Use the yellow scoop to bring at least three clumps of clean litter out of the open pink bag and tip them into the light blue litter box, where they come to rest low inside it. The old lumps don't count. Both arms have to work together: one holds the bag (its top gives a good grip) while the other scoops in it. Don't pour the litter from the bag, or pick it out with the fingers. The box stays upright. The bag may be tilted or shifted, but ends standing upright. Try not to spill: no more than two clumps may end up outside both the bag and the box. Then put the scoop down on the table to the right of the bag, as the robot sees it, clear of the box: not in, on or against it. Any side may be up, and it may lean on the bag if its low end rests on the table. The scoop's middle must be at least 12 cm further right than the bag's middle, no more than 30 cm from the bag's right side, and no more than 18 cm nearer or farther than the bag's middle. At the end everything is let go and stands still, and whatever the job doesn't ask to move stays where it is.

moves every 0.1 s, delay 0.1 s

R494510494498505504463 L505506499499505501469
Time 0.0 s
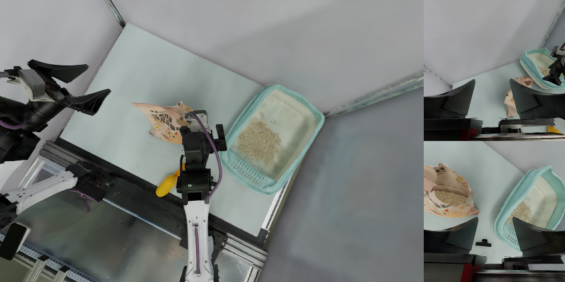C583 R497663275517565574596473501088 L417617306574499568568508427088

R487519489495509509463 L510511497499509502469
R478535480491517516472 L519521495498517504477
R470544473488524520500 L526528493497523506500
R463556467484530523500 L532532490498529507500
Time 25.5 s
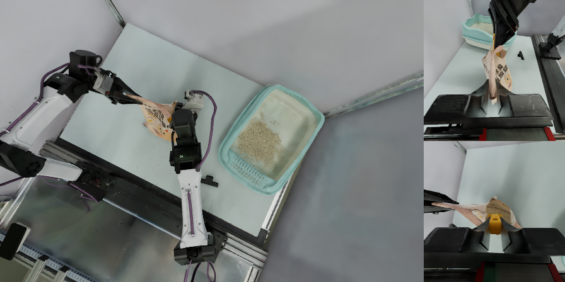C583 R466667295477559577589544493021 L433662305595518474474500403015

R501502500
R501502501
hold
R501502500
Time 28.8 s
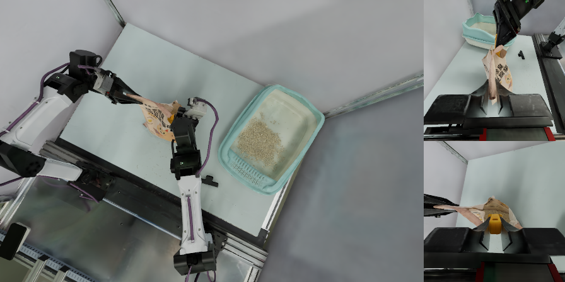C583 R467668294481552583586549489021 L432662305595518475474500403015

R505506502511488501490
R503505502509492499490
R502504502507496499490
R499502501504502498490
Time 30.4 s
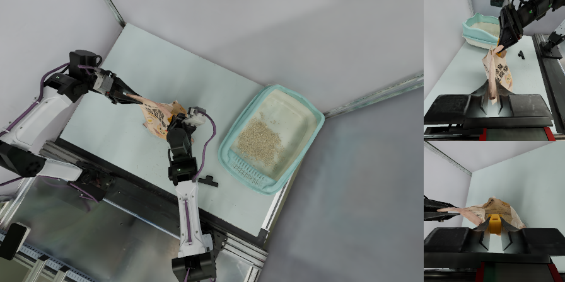C583 R465670293489544589581556483021 L432662305595518475474500403015

R508500502500504496490
R508500502500503497490
R507500502500503497490
R507501501500502497490
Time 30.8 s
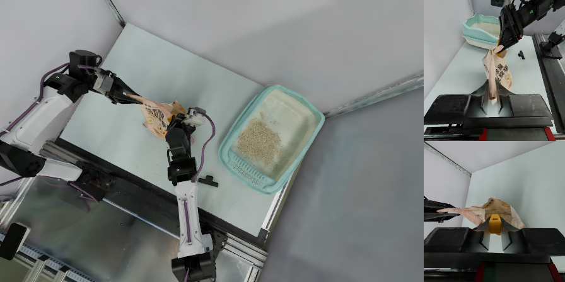C583 R464670293490544589581555482021 L432662305595518475474500403015

R505501501500501497490
R505501501
R505501501
R505501501
R504501501
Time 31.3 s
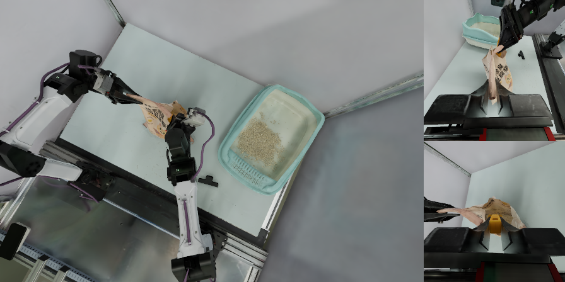C583 R465670293491544589582555482021 L432662305595518475474500403015

R504501501
R503501500
R502502500
R502503500
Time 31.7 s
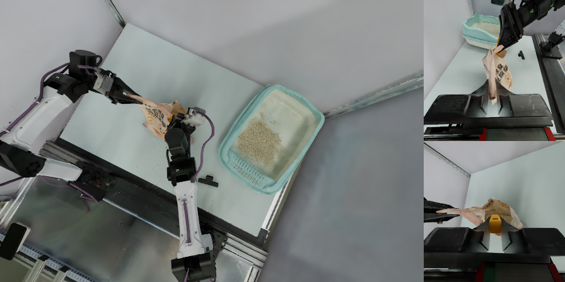C583 R465670293491544590582554482021 L432662305595518475474500403015

R502503500
R502503500
R502503500
R502502500
R502502500
R501502500
R501502500
R502502502500501500490
R502501504501501501490
R504500504502503503490
R507498503504505505490
R509496500506507507490
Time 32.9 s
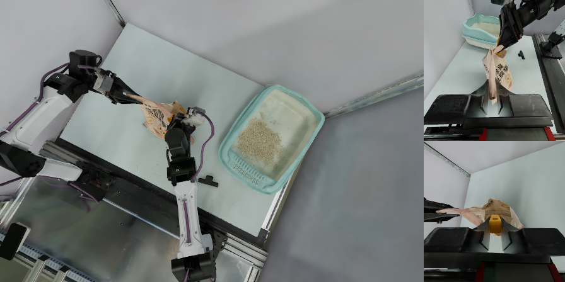C583 R465670293492543590583553482021 L432662305595518475474500403015

R511494498507509510490
R513491495510508512490
R514488495512506513490
R511486496515501513490
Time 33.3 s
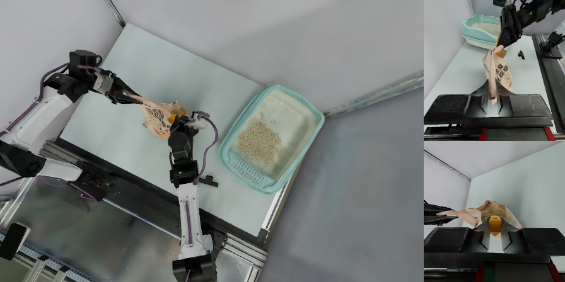C583 R468670292495539592580557480022 L432662305595518475474500403015

R508486497516497513490
R503487498517492512490
R499488497517488511490
R497488495517485509490
